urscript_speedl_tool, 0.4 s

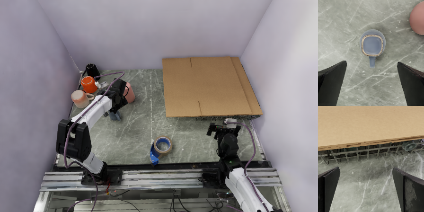R 329 843 432, 16 14 98, 99 -5 -16, 92. L -256 832 533, -40 79 47, 77 2 63, 91. Camera 956, 0 83 55, 100 0 0

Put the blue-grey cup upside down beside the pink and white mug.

speedl(in_tool([0.000, 0.000, 0.000, 0.00, 0.00, 0.00]), a=5) # right
rq_move(0) # right
speedl(in_tool([-0.001, 0.018, 0.060, -0.08, 0.06, -0.03]), a=5) # left
rq_move(1) # left
